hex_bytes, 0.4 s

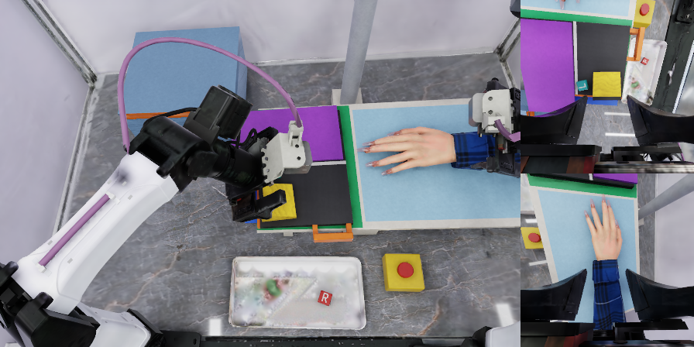R 319 603 341, -63 72 30, 10 -31 95, 80. L -51 623 270, 60 80 6, 9 0 -100, 79. Camera 835, -9 89 44, 100 10 0

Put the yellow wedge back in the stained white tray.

7F97FF7FE8008008000007C77FF8AD82982681403C
